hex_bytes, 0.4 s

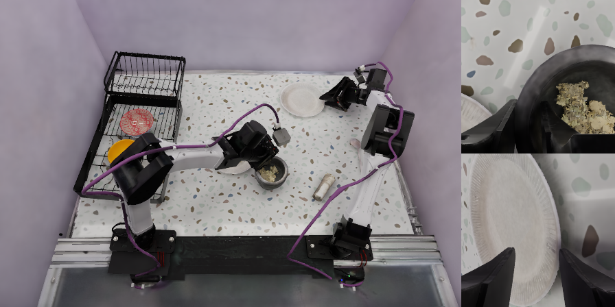R 386 909 759, -55 54 64, 64 76 -9, 38. L 129 860 457, 69 64 33, 44 -1 -90, 19. Camera 942, 1 87 49, 100 -1 0

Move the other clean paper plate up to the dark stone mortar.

803803809800800800946800800800800800800FFF
